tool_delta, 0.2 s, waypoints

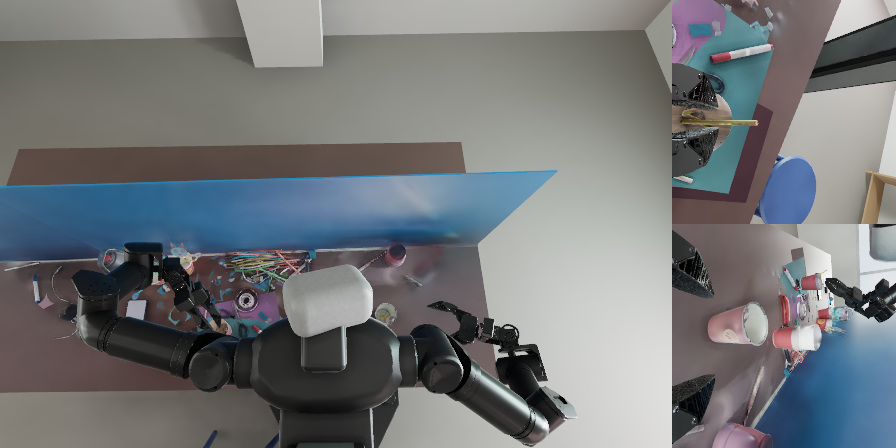R 281 1271 158, -91 31 28, 30 0 95, 77. L -411 1263 130, 35 72 -60, -86 -1 -51, 17. Camera 1380, -1 93 36, 100 1 0

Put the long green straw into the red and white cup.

R500500500500500500501 L505471473505488494501
